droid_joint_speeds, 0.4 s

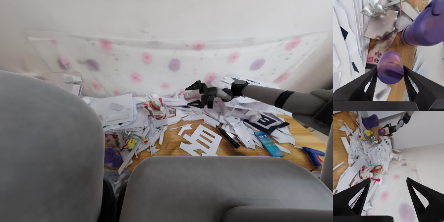R joints -50 55 -53 -91 -31 -62 0, 471 -62 281, 4 96 -27, 17 26 95, 89. L joints -64 91 -91 -85 14 -21 -49, 302 454 114, 4 -28 -96, -99 -15 0, 59. Torso joints 600. Base. Camera 62 58 588, 70 0 -71, 0 -100 1

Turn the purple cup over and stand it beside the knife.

[0.00, 0.00, 0.00, 0.00, 0.00, 0.00, 0.00, 0.00, 0.00, 0.00, -0.01, -0.01, 0.00, 0.01, 0.00, 0.46, 0.000, 0.000, 0.000, 0.000]
